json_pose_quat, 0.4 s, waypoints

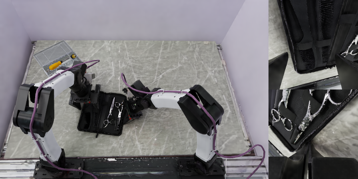R 217 27 15, -1 60 -80, 34 -75 -57, 0. L 283 203 43, 5 -23 -97, -10 -97 22, 88. Camera -167 25 960, 51 -4 -86, -2 -100 4
{"right": {"position": [0.217, 0.027, 0.015], "rotation": [0.313, -0.934, -0.166, -0.048], "gripper": 0.000}, "left": {"position": [0.283, 0.203, 0.043], "rotation": [0.114, 0.992, -0.048, 0.032], "gripper": 0.088}}

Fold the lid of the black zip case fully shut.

{"right": {"position": [0.220, 0.025, 0.017], "rotation": [0.311, -0.935, -0.163, -0.053]}, "left": {"position": [0.254, 0.210, 0.051], "rotation": [0.093, 0.994, -0.049, 0.037]}}
